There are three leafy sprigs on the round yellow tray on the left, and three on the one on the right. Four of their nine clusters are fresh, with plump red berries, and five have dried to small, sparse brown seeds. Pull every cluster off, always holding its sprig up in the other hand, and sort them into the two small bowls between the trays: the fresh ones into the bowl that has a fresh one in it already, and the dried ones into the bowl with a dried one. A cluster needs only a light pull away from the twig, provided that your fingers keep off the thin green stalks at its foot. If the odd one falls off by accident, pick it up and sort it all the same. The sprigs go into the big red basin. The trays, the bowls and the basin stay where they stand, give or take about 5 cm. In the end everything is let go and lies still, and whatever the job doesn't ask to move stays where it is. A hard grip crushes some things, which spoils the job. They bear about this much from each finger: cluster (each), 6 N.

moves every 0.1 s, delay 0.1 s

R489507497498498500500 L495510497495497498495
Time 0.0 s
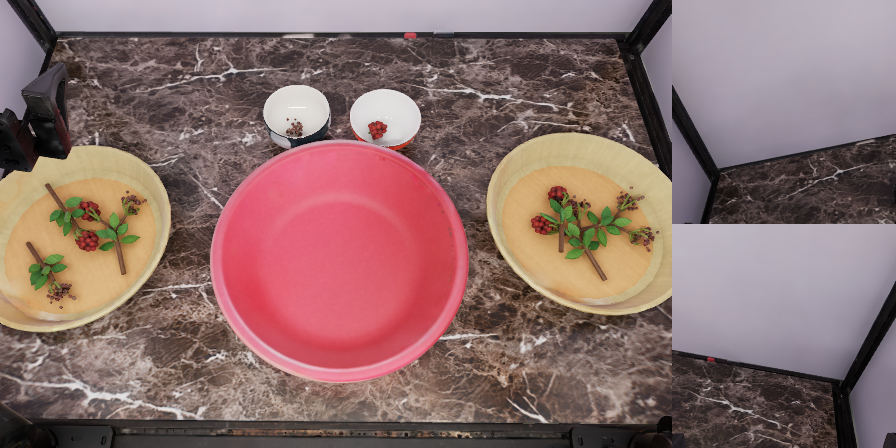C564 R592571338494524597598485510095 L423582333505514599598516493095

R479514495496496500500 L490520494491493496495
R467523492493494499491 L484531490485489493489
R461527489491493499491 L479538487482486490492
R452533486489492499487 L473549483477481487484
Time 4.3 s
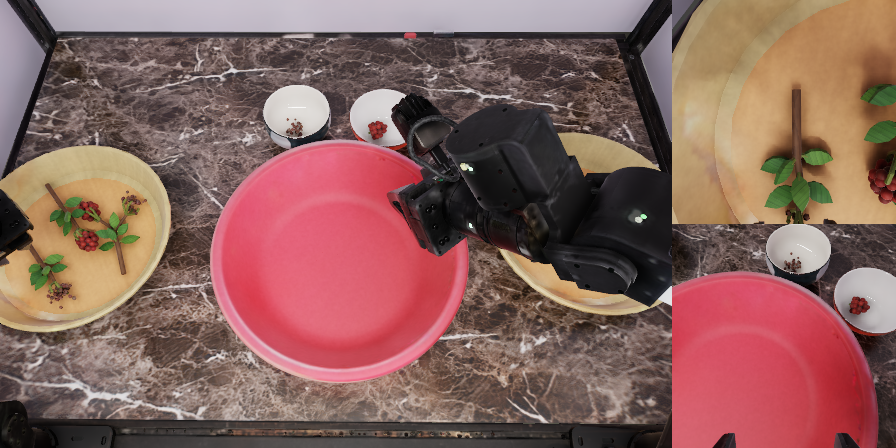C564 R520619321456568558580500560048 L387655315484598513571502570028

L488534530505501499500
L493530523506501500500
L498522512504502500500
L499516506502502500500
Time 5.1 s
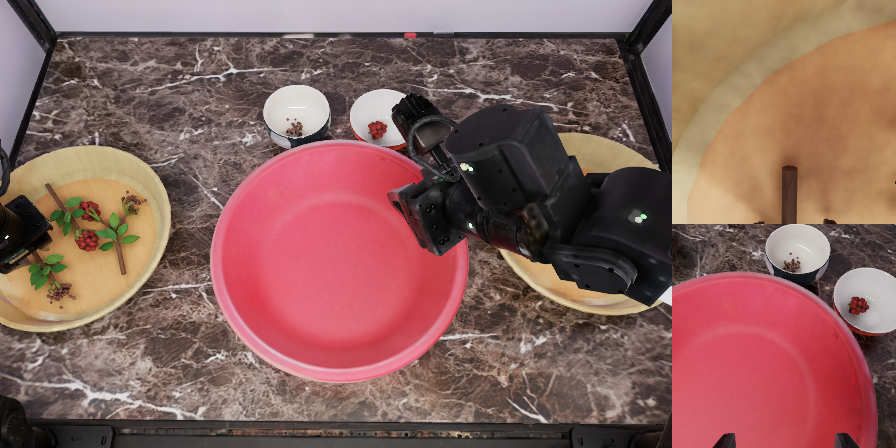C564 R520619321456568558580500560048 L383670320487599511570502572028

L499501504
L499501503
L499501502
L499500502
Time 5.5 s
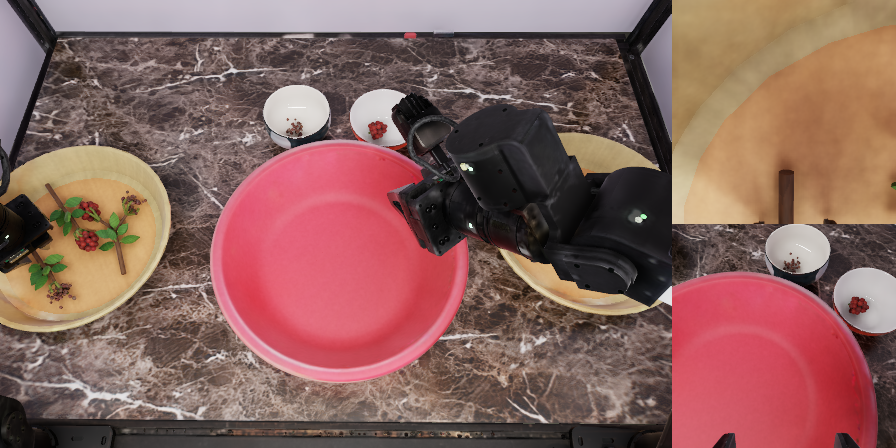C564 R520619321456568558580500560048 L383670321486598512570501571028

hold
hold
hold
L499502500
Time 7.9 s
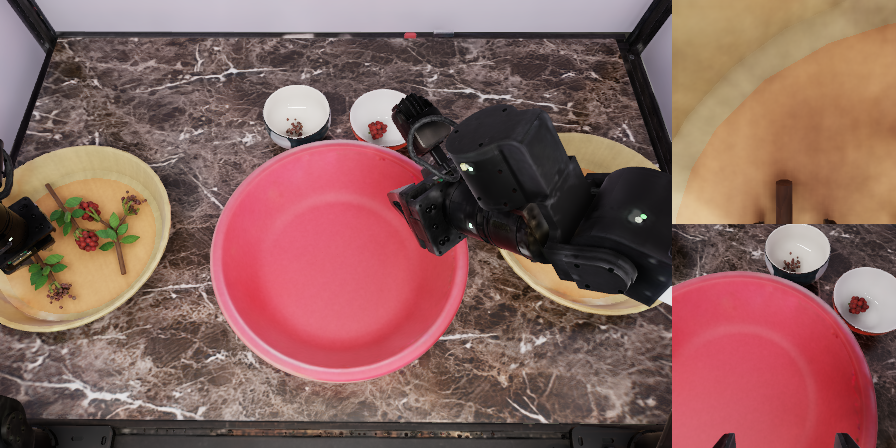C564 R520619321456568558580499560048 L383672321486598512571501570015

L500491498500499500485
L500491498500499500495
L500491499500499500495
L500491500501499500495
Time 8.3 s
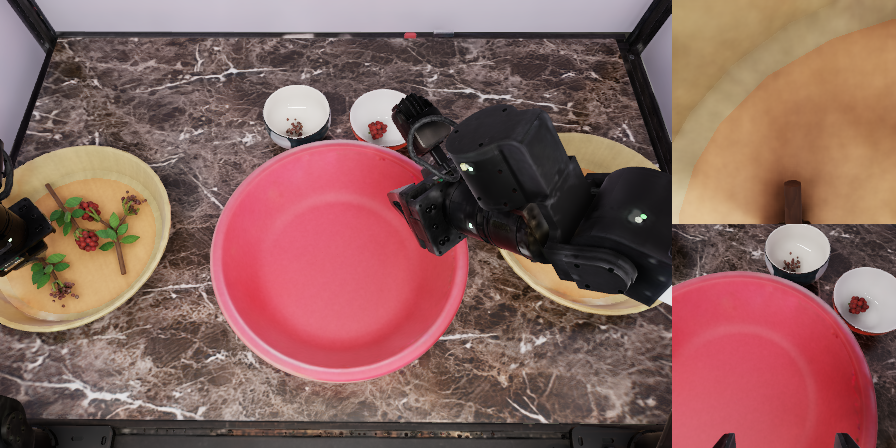C564 R520619321456568558580499560048 L383672320486598511571502570006

L500485502
L499480504
L499469504502498500495
L499461502
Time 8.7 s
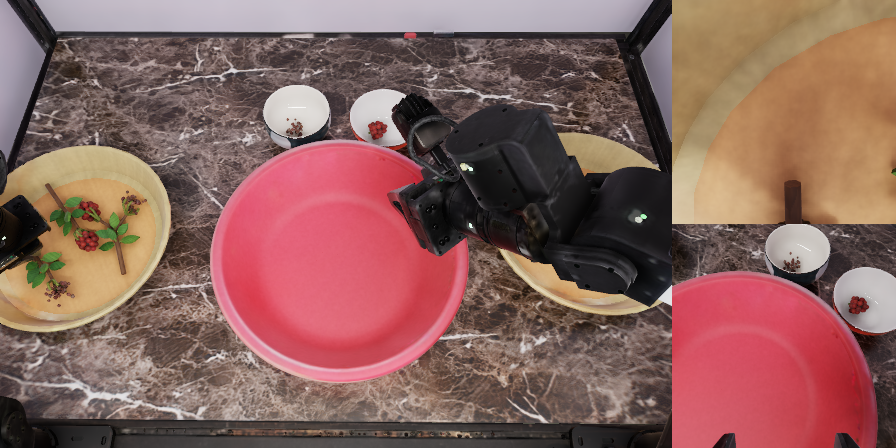C564 R520619321456568558580499560048 L383668320486598512571501570006

L507448502500497497495
L514439501499496494495
L540452504497493490495
L565471505495491486495
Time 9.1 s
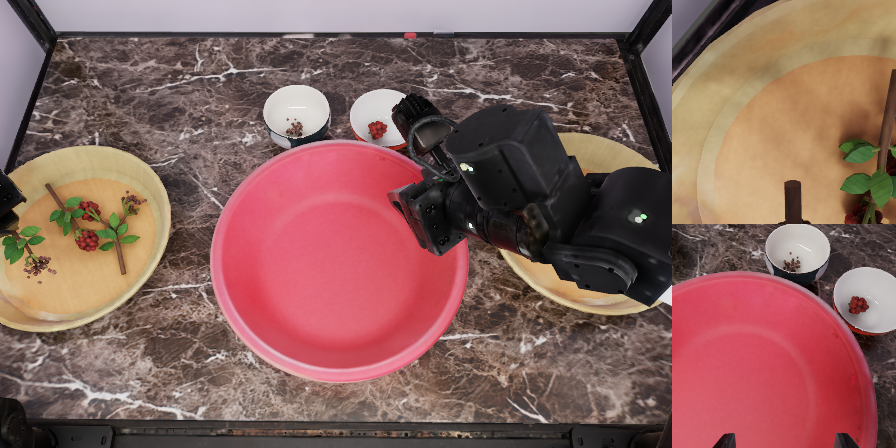C564 R520619321456568558580499560048 L384648325486598517569497573006

R492501498500497500500 L586492502491489482495
R484502497500494501500 L590502502488486481495
R467505495500488501500 L588505502486482481495
R451504492501482502500 L588503503486480483495
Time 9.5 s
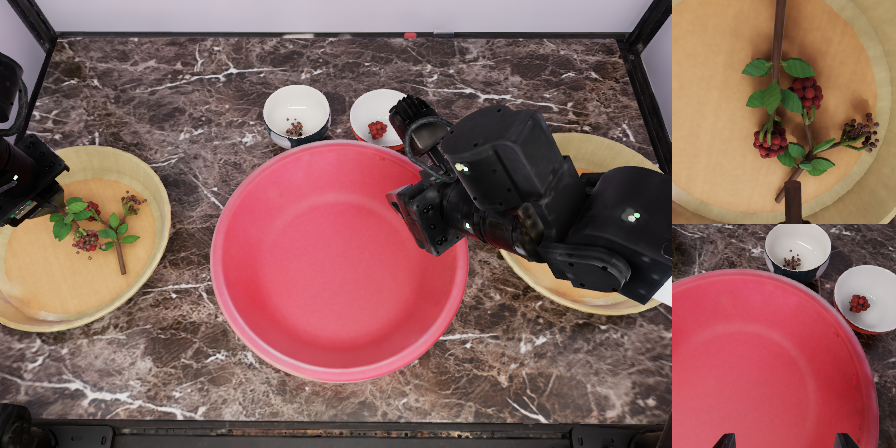C564 R518621321457570557579499561048 L410643327500599511564491576006

R432502488502476504500 L588502499485479484495
R422501486503472506500 L586501496483480486495
R424499486503472507500 L577503492482481489495
R430497486503474507500 L569503489482482491495
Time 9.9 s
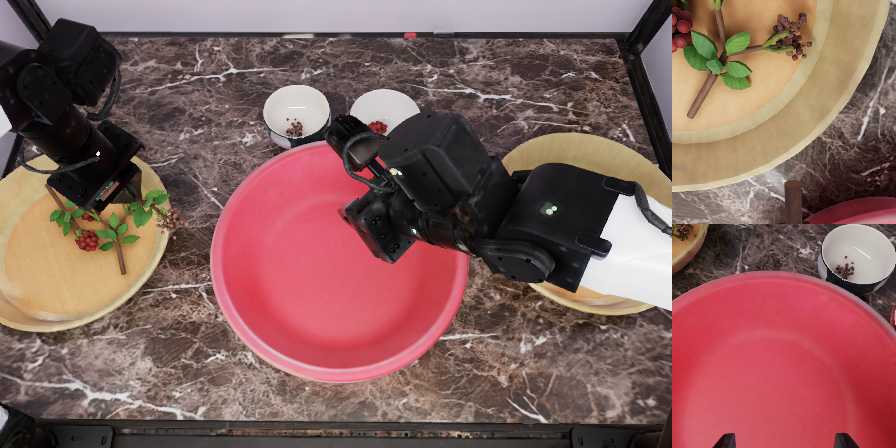C564 R500626319446571546564499577048 L437641329512599502553492585006

R444494488503478506500 L556505487483484494495
R454491488503482506500 L547505487485487495495
R463491489502484506500 L533506489487490497495
R469491490502486506500 L524507491489492498495
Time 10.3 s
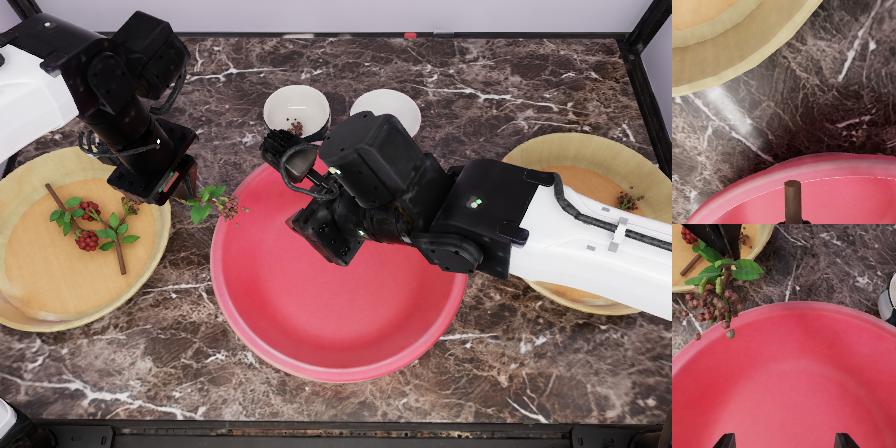C564 R488628318440570539553499585048 L451641328517598495544497590006

R476492491501489505500 L515507492491494499495
R483492492501492505500 L510507494493496499495
R487491492501494504500 L508508494494498499495
R489490492501495504500 L507508495495499499495
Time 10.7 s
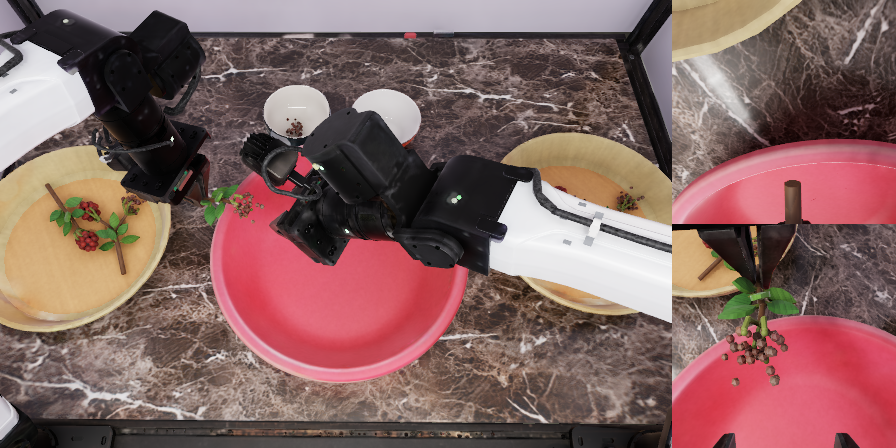C564 R484628317437569535548500588048 L454640327518598492539500592006

R489490493501495504500 L507508496495499499495
R490491493501495504500 L507508496495500499495
R491493494501496504500 L506508496495500500495
R494496496501497503500 L505505497497500500495
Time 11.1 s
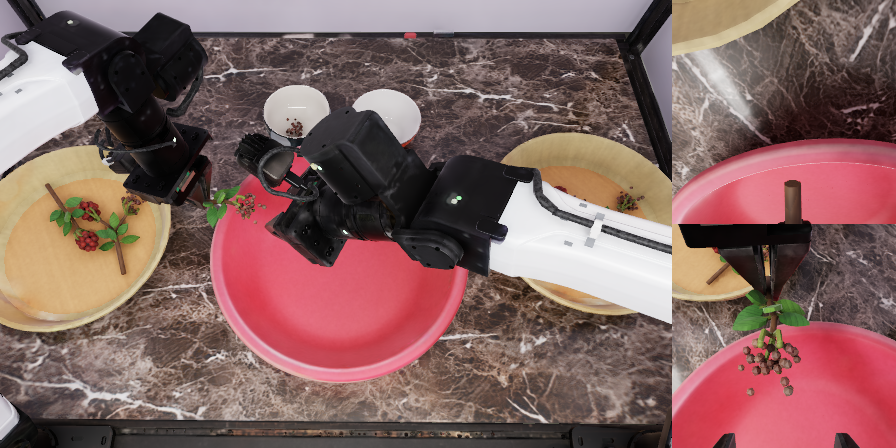C564 R482626316434567533545500589048 L455642326519598489538503592006

R496497498 L502501498
hold
L499498500
R501502501 L499498501
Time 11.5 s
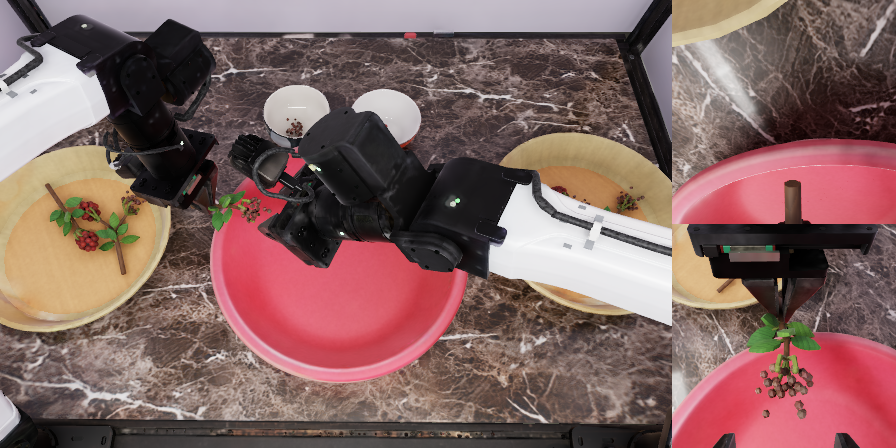C564 R481625315432566532543500590048 L456643325519597487538505592006

R502502501 L499498501
R502502500 L499498501
R502502500
R502502500
R502502500
R502502500
R502502500
R502502500
R502502500
R501502500
R501502500
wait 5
R497503502
R493507504
R487512507
R482517510
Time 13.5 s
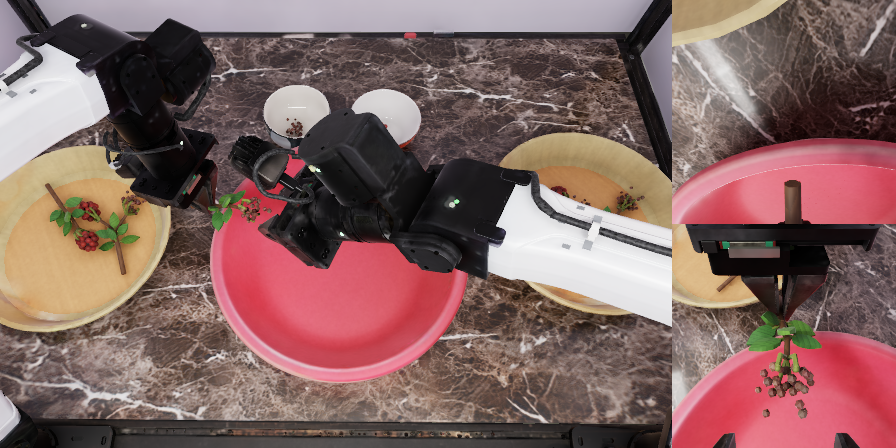C564 R480626315432566532543500590048 L456643325519597487538505592006

R478518511
R476510512
R479499511502501504500
R481493509502501505500
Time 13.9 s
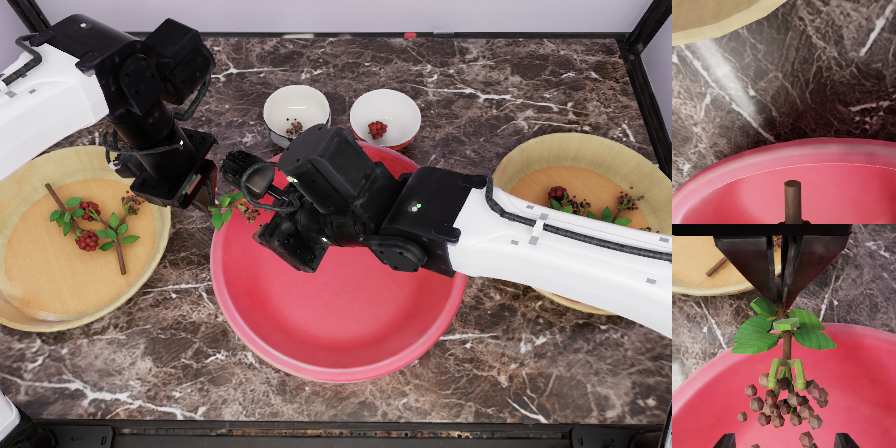C564 R477636317435569531543501590048 L456643325519597488538504592006

R486490506502501504500
R489489505502500504500
R491490504502500503500
R492491503501500503500
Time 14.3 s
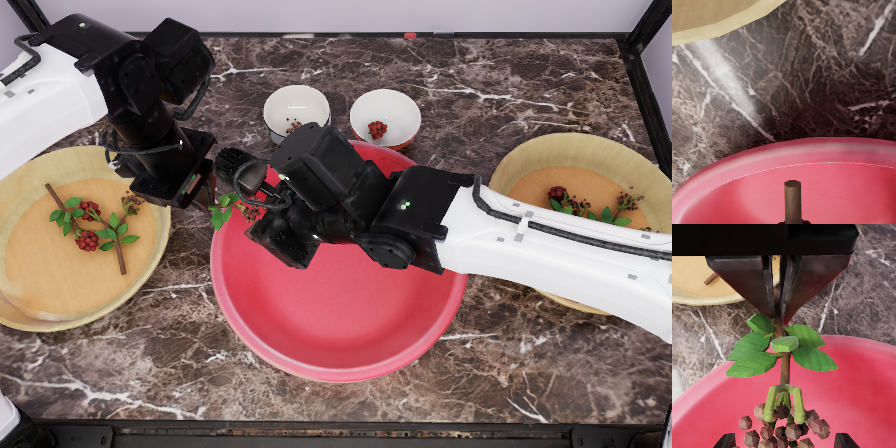C564 R475636319434568531543500590048 L456642325519597488538504592006

R492491503501500503500
R492491503501500503500
R493492502
R495495501
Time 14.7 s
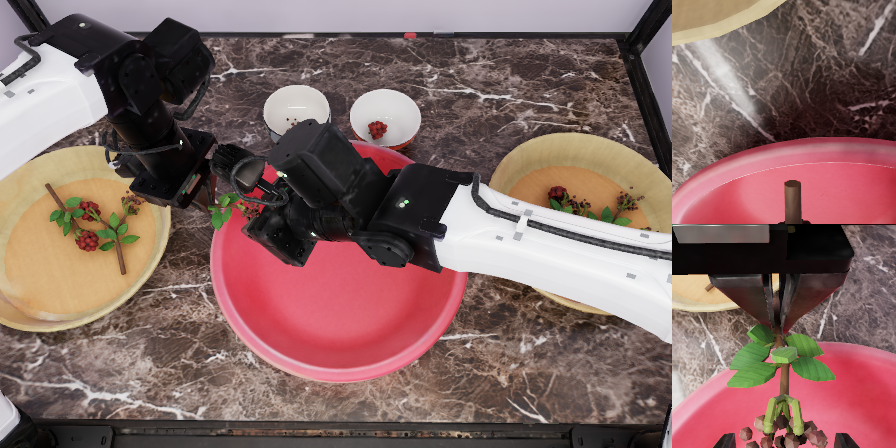C564 R473634319433567532543500590048 L456642325519597488538504592006

R498499500500500500481
R499501499500500500481
R500501499500500500487
hold
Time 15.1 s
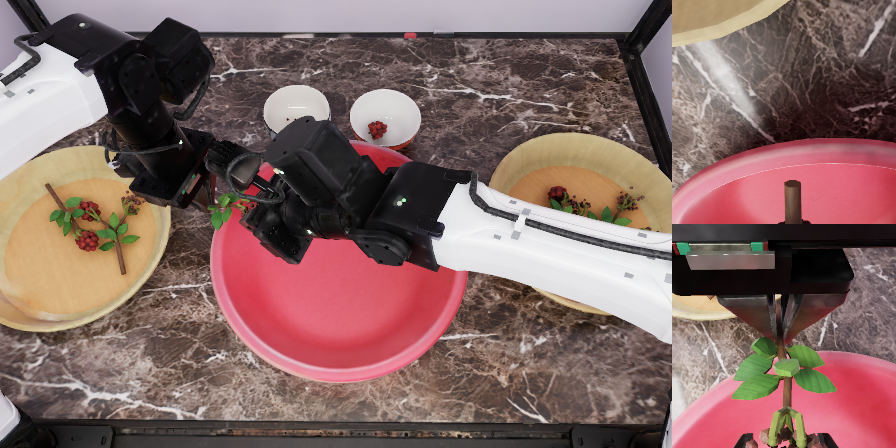C564 R472633319432566532543500590030 L455642325519597488538504593006

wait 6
R502497499
R503493499
R505488498
R506483497
R512479495
R517473492
R528470489
R539468485
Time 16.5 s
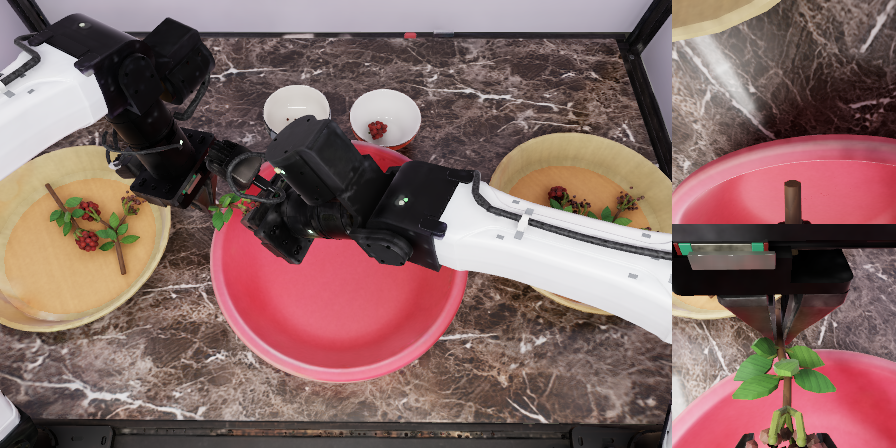C564 R473632319432566532543500590030 L456642325520597487538504593006

R537478512501506501500 L498501501
R530489542501510502500
R520507572501514501500
R517521592500517500500
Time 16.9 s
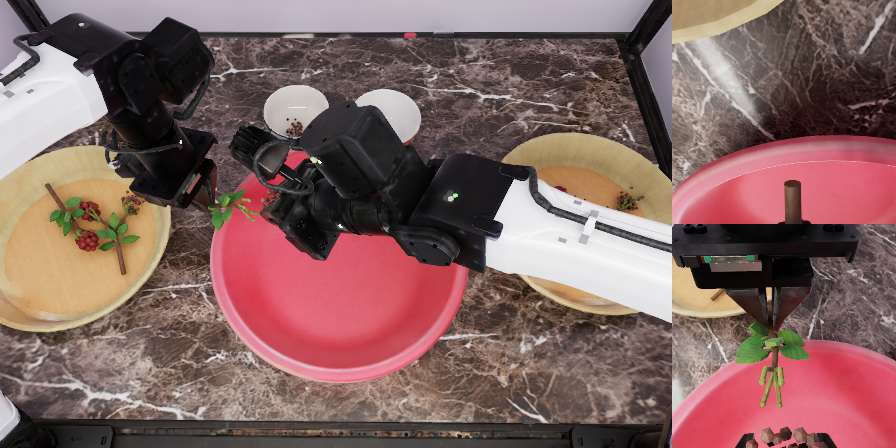C564 R481626321432564535547500589030 L456642325519597488538504593006

R510521598501516501500
R506517595502515503500
R503508593504515505500 L508501498501503500495
R503503593506515506500 L515502497503506501495
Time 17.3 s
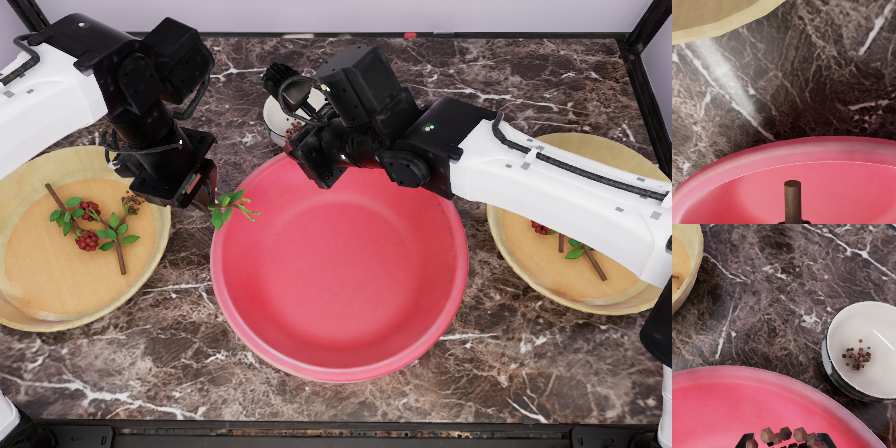C564 R485636354440564548563500578030 L456642325519597488538504593006

R505509583504514505500 L536503494508514503495
R508519571502512502500 L556504490512522504495
R510530548498509498500 L577506490516529505495
R511537529495506495500 L585512492518532507495
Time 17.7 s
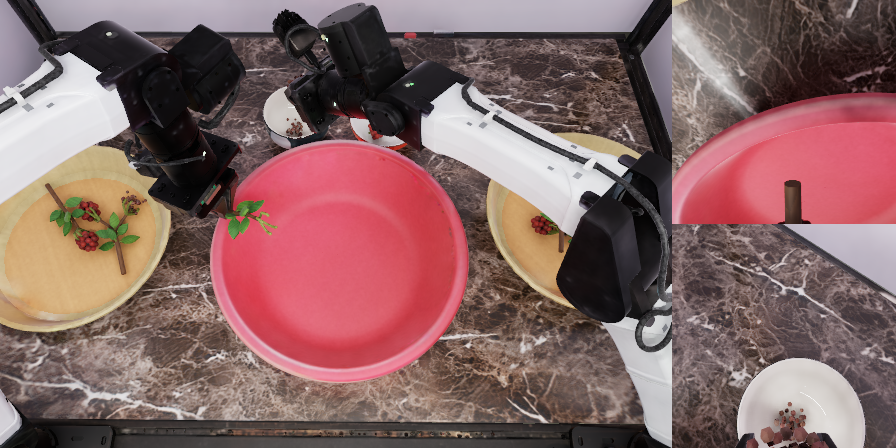C564 R484641378443558558572500570030 L469640321515599494554497584006

R511540513493504493500 L582521495519532509495
R512538508493503493500 L577525496520531510495
R512532504493502494500 L562533499520529509495
R513528501493502494500 L552539502520528509495
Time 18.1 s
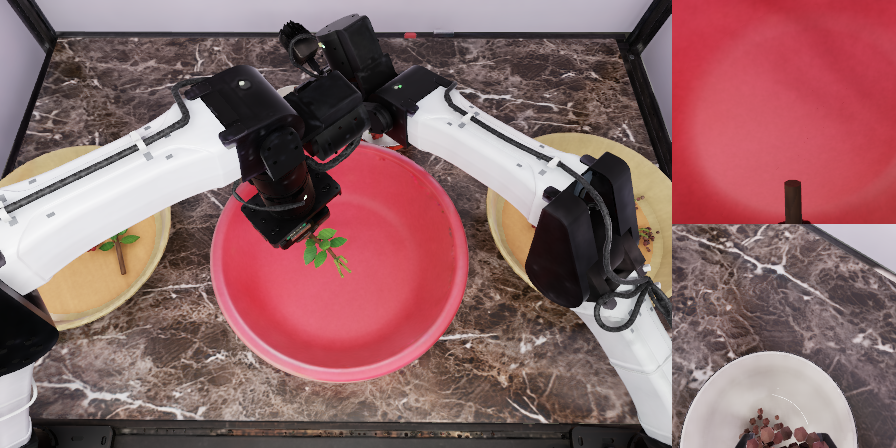C564 R485651381447563556573500568030 L492644317510599506577489563006

R512518501494502495500 L535547505518524508495
R510509501496501496500 L527551508516522506495
R509505502497501497500 L519553508514519505495
R509503502498501498500 L516554508512517505495
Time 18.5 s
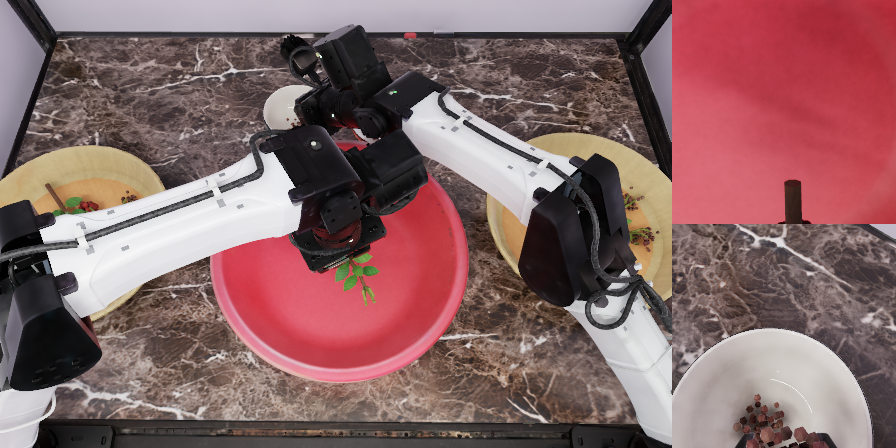C564 R486656380449567554573500568030 L501654315507598518590486541006

R509503503498501498500 L515544507510513503495
R508503503498501498500 L515536506509510502495
R508502502 L511526504506507501495
R506501503 L508520503505505501495
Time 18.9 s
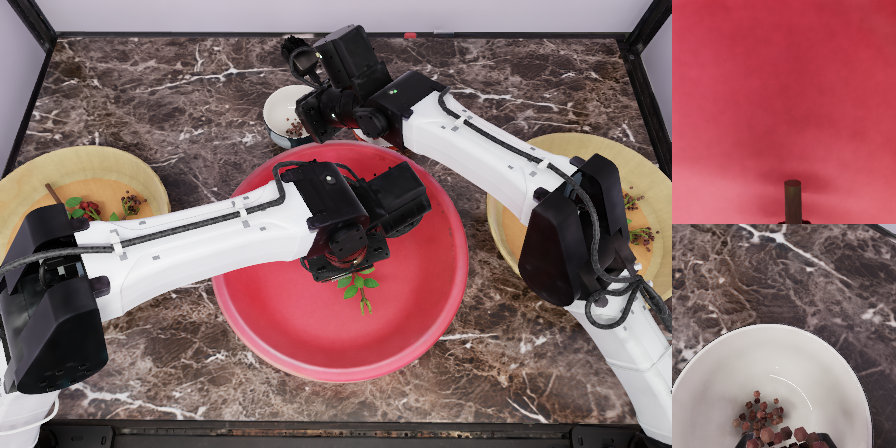C564 R486656380450568554573500568030 L504663316507597524595486529006

R505502502 L505518501503503502495
R502501501 L503518500502502503495
L502518499501502503495
R498500499 L502518498501501503495
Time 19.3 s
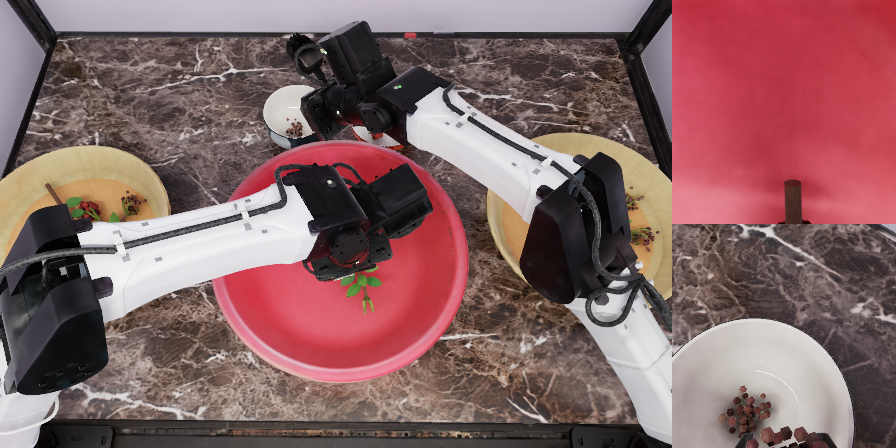C564 R488657380451569553574501567030 L505664317508596527595484527006

R498500499 L502516498
R498500499 L501511498
L500505499
hold
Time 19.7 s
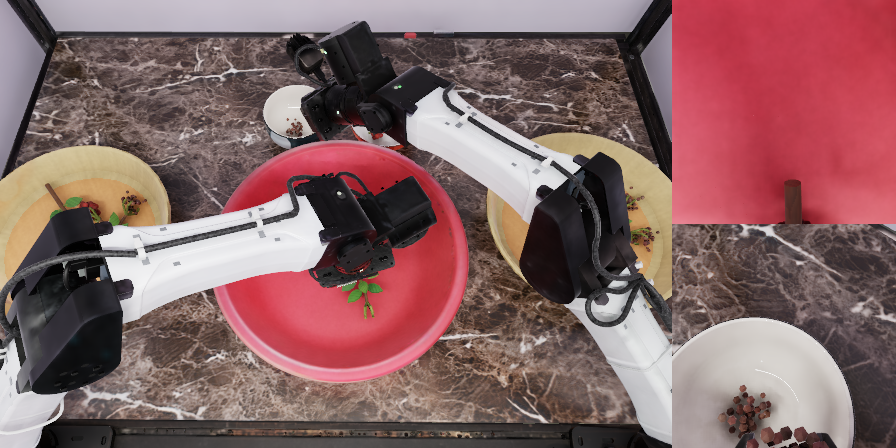C564 R488657380451569553574501567030 L506668317506596527596487525006

hold
L499498501
L500498501
L500498501
L500498500
L500498501
hold
L500498500
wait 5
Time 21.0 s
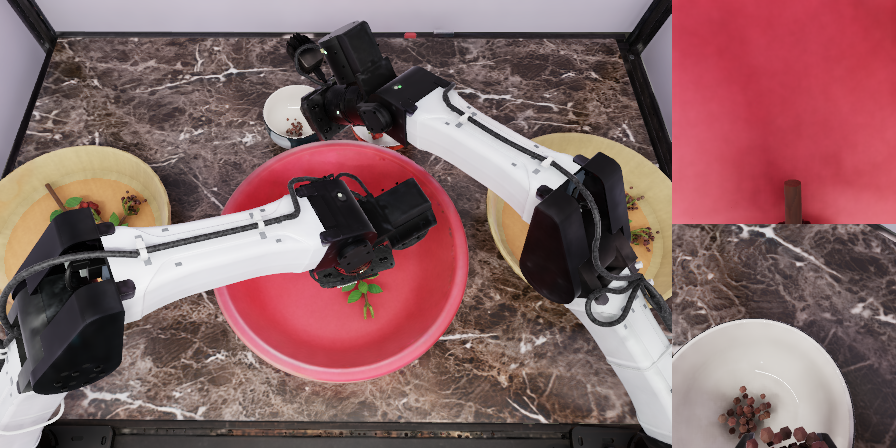C564 R488657381451569553574501567030 L505668317506596527596487525006

hold
hold
R500501499500500500508 L500498500500500499525
R500501499500500500508 L500498500500500499525
R501493498500500500506 L500498500500500499521
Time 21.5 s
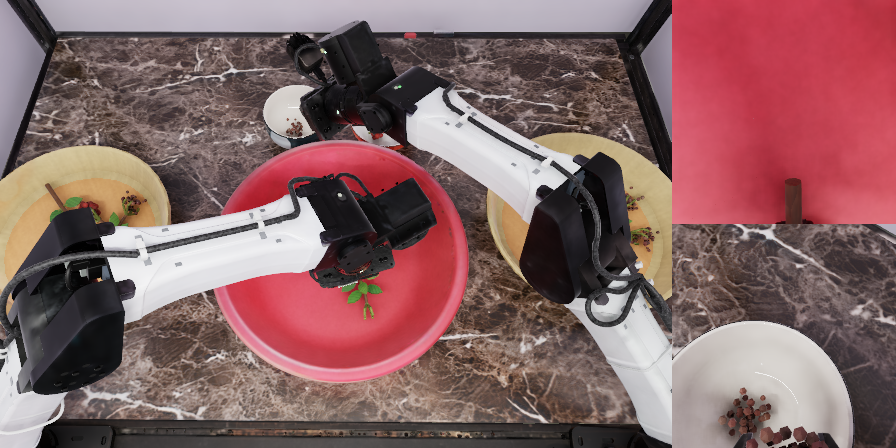C564 R488657381451569554574501567034 L505668317506596527596487525018

R502484497
R510462490499502500500
R517442482498504499500
R540436469495510499500
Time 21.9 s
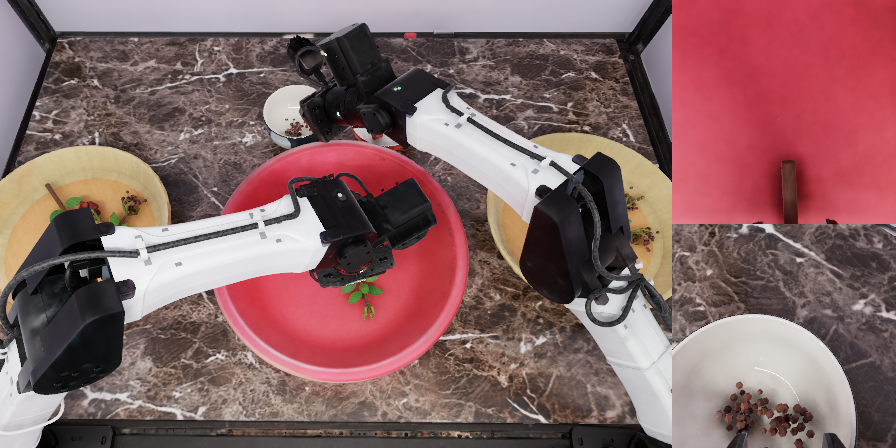C564 R489657380452570552574501567037 L505668317506596527596487525029

R560431460494517499500
R578446454491523498500 L500490500
R583460459491527499500 L500482500
R586480462490529498495 L498459498502504500500
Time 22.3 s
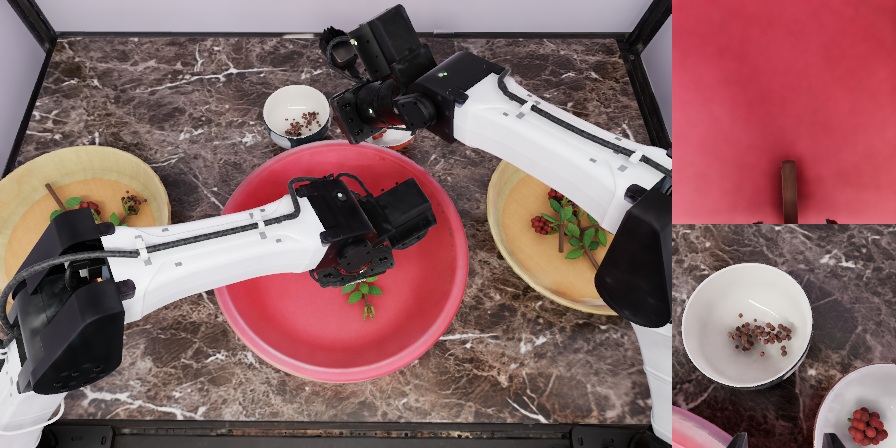C564 R504643367460576552581503558037 L505668317506596527596487525029

R592497463487530496495 L496435497505507499500
R594501462486530495494 L489412497512515499500
R593497460487530495500 L480401497517523499500
R592494458487529495500 L469414499523531502500
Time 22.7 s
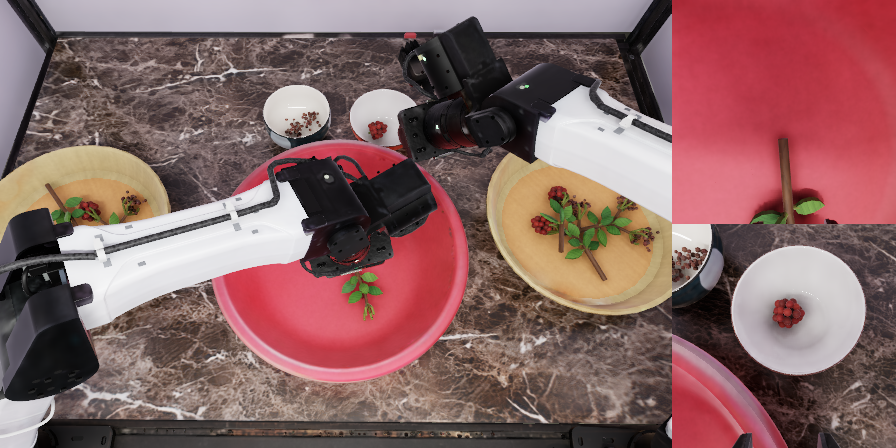C564 R533642354478584550595506532031 L504648317512594533597482516029

R591496456487529495500 L461436501527536505500
R590502454487527495500 L459459505529539508506
R590509452486526494500 L466465514531540506506
R582513454487523494500 L475464520530538503510
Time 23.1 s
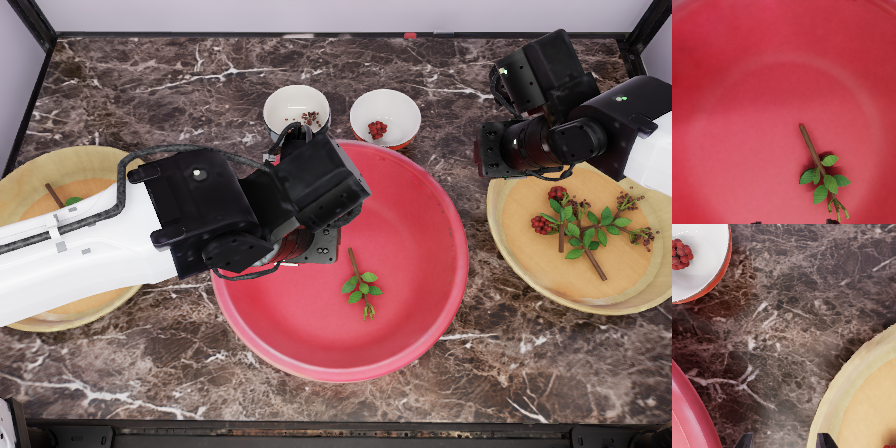C564 R555641344490589545599506509031 L490632313521587544597484484033

R574513458488520494500 L480461522529535501507
R560512464490516495500 L489463518526531500509
R550510469491513495500 L495470513521528500505
R535506475493509496500 L501479509516523500505
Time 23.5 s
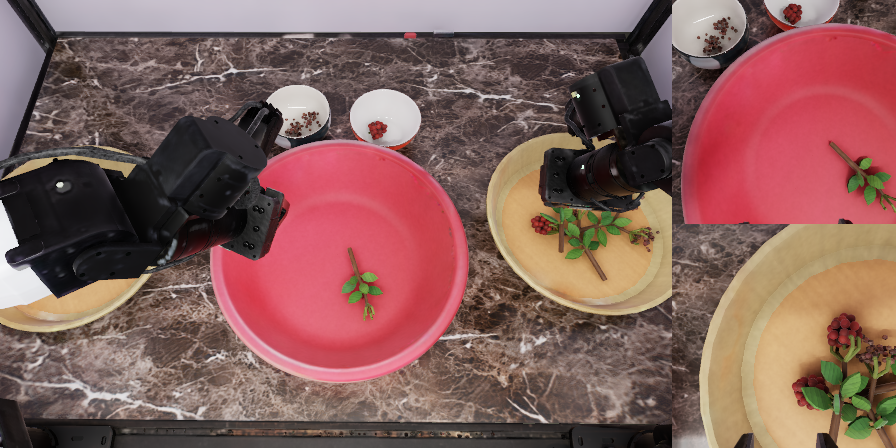C564 R576645334501593537599503489031 L479622318535576555588493453043

R526504480495507496500 L505486507512518500500
R516502484496504497500 L509492505508512500500
R511500487496503497500 L511495503505508499500
R509499489497503497500 L510496503504505498500
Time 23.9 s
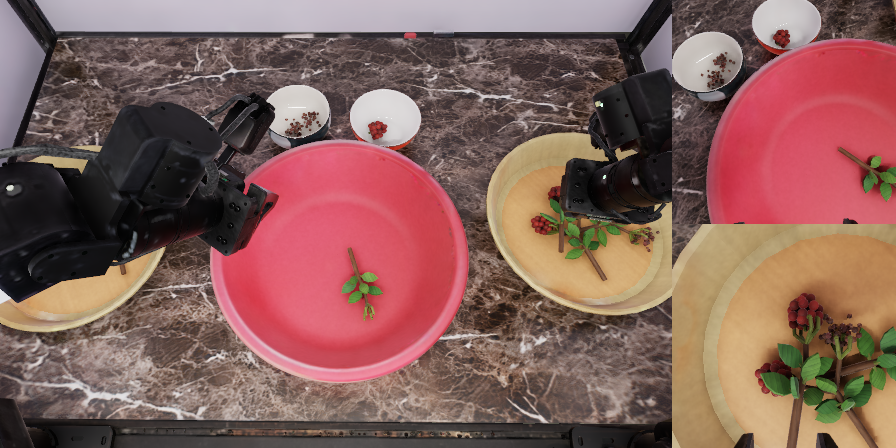C564 R582647331504594534599502484031 L477619320541571557581500441046

R509498489497503497500 L509497503503504498500
R508498490497502497500 L509497504503503497500
R508498490497502497500 L509496504502503497500
R508498491498502498500 L508497503502502497500
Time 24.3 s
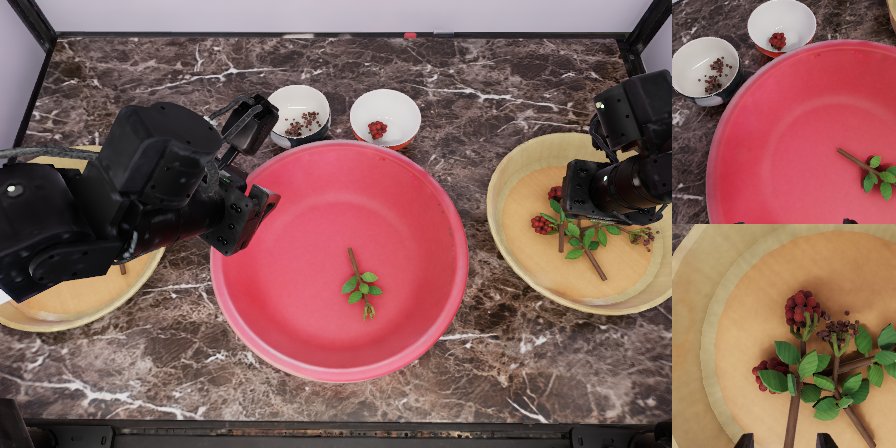C564 R582647330504594533599501484031 L477619320543570557579501439046

R506498494499502498500 L505498503
R504499497 L503500502
R502501498 L501502501
R500502499 L500503500
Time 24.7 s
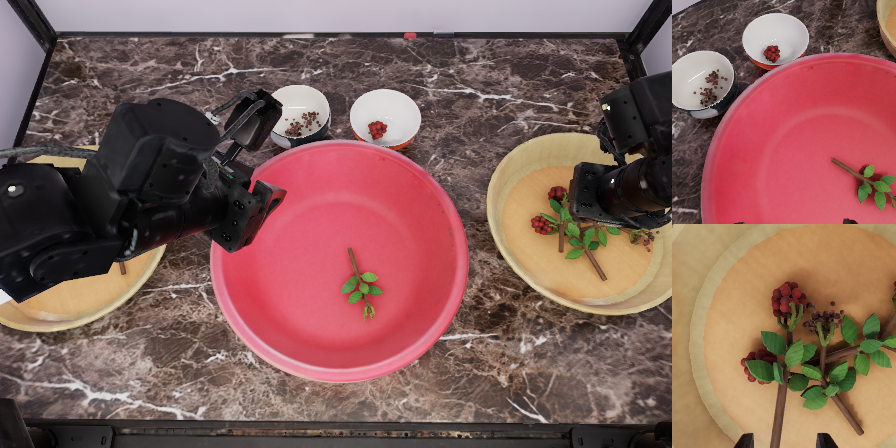C564 R584646328507594532598499482031 L479617320546567558578500438046

R499502500 L499504500
R499502501 L499504500
R499502501 L500503500
R499502501 L500503500
hold
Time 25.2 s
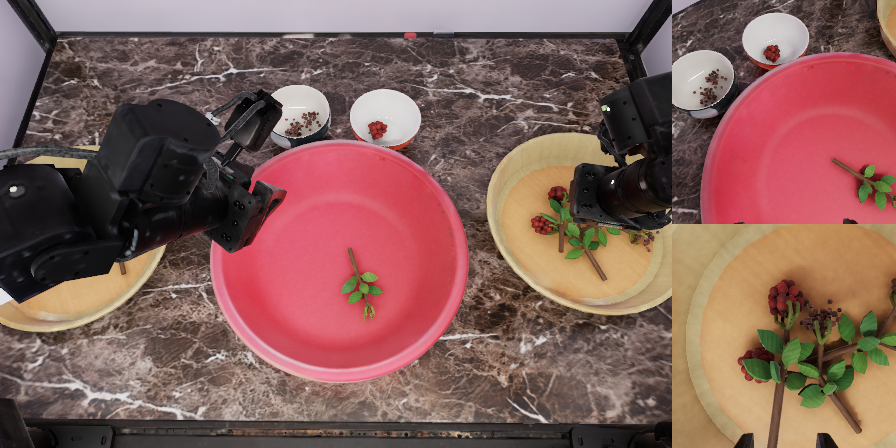C564 R584646328507594532598499481031 L479617320546568558578500438046

hold
R499500502
R499500502
R499500502
R499500502
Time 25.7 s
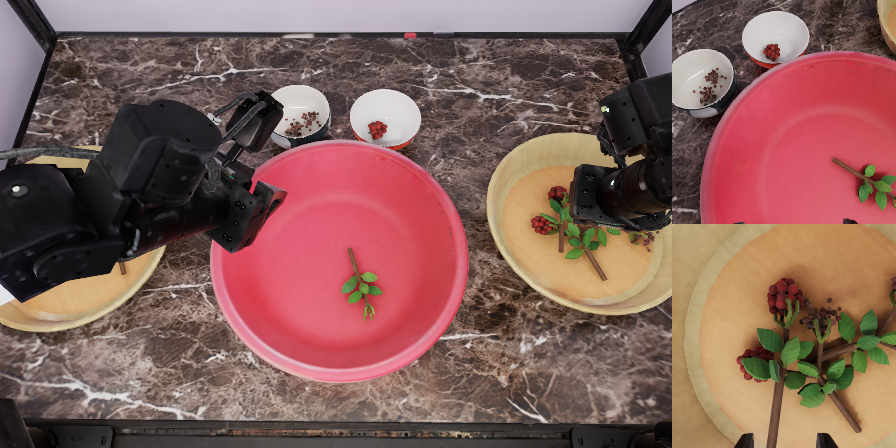C564 R584647328507595532598499481031 L479618320545568557578500438046

R499500502
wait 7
R498500502498501502500
R496500504497502503500
R494504500488505505500
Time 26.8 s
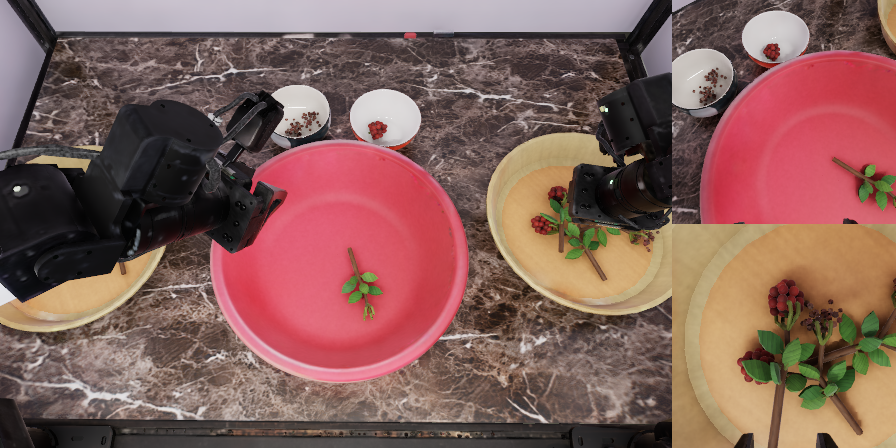C564 R584647328507595531598499481031 L479618320545568557578500438046

R493504495481507507500
R493506489474510509500
R493510480470511510500
R494519477473509509500
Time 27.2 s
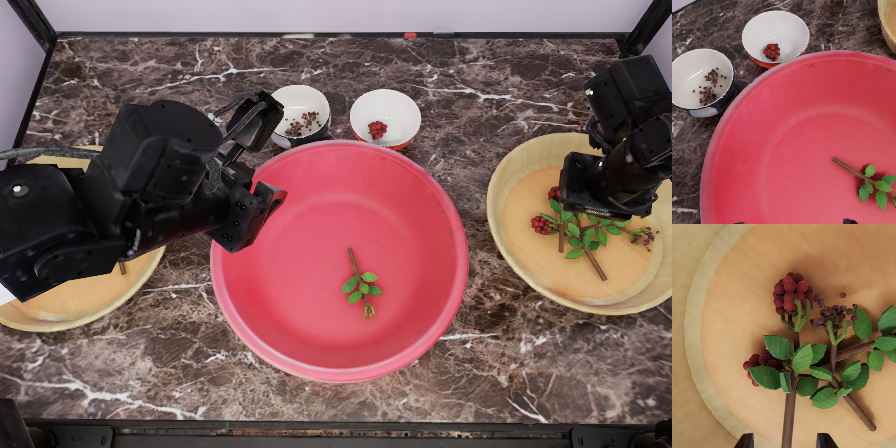C564 R583651330503599513597500475031 L479618320545568557578500438046

R494526477478507507500
R495525480486505505500
R496522485491504504500
R499518484493503502500
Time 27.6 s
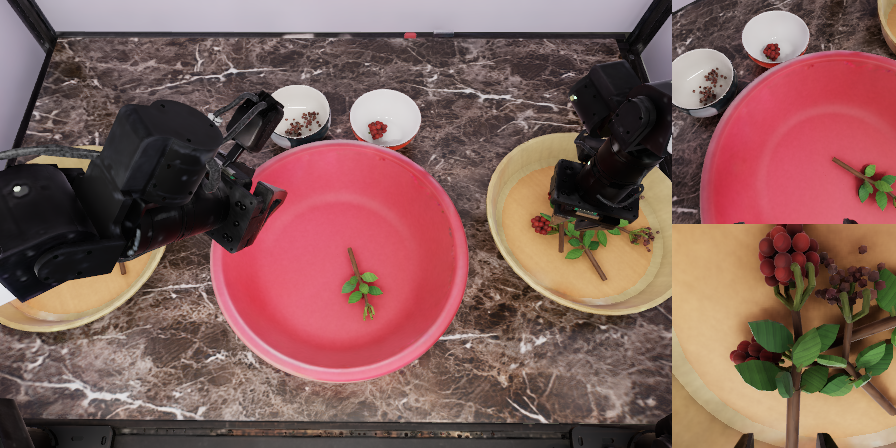C564 R582659326500600497595499470031 L479618320545568557578500438046

R500515485493502502500
R500510488495502501500
R500506490495502501500
R499503492496502501500
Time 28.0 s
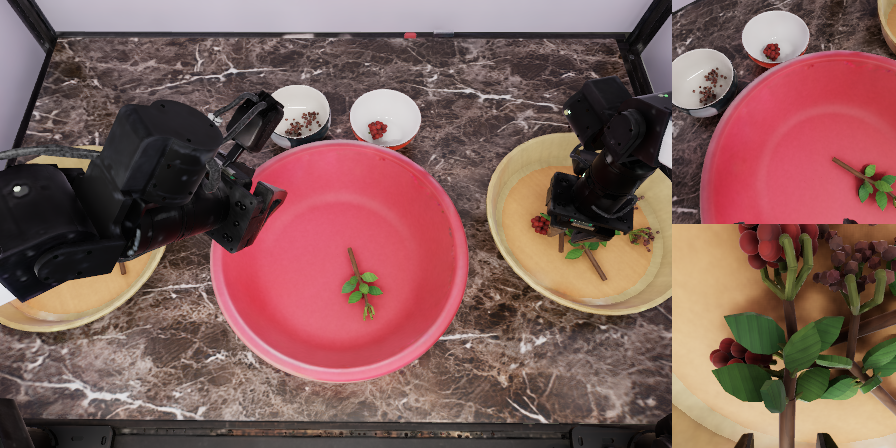C564 R582662325500600495595498470031 L479618320545568557578500438046

R499502493496502502500
R499501493497502502500
R499501493497501502500
R500501493497501501500
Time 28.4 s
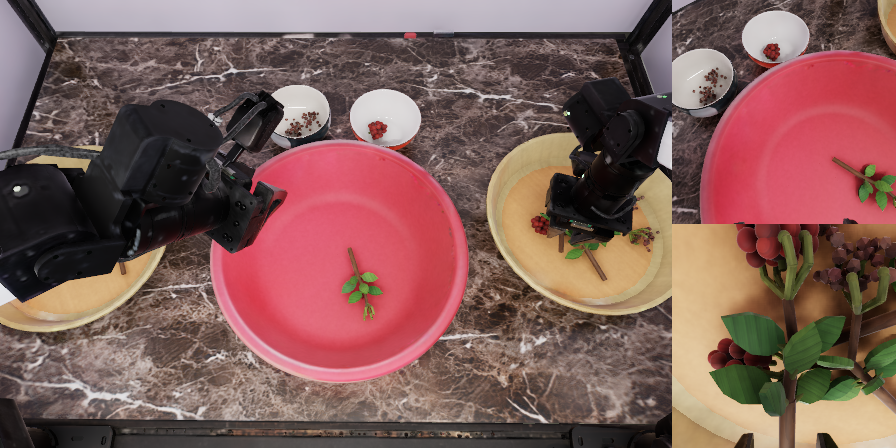C564 R582662324499600494595499469031 L479618320545568557578500438046

R500501493
R501500494
R501500495
R501499497
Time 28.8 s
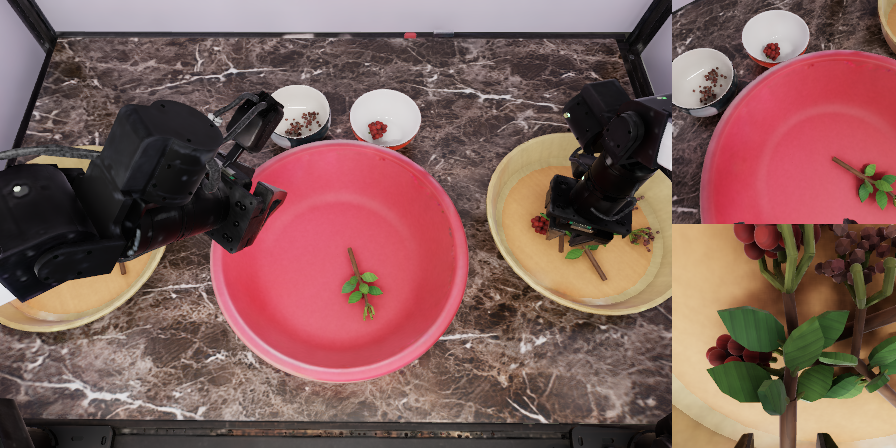C564 R582662324498600493595499468031 L479618320545568557578500438046

R501499498
hold
hold
hold
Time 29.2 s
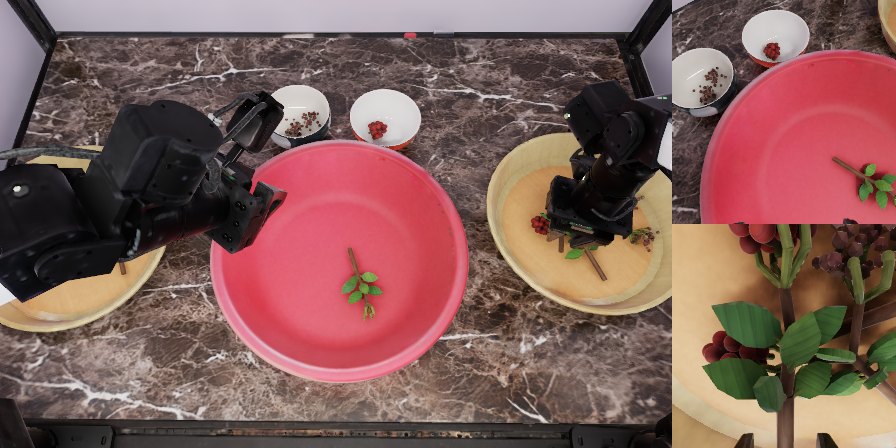C564 R582662323498600492595499468031 L479618320545568557578500438046

hold
hold
R500499501500500500469
R500499501500500500469
R500499501501500500484
